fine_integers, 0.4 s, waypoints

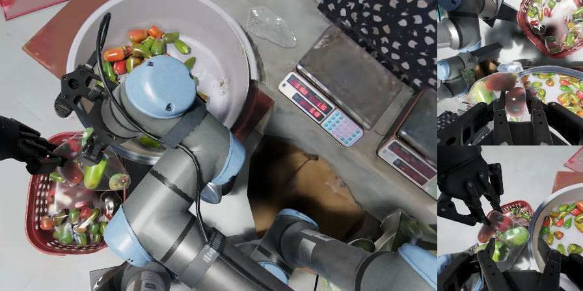R 397 115 674, 6 52 -85, 85 -47 -23, 73. L 374 195 645, -16 -41 -90, 77 52 -37, 36. Camera 240 -53 1290, 16 -12 -98, -16 -98 9
39680,11545,67413,-23273,-12752,-4331,7281,37394,19548,64473,13547,27030,-6939,3557

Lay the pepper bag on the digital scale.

39826,12984,65123,-23282,-12778,-4313,7221,37399,19575,64487,13558,27038,-6941,25
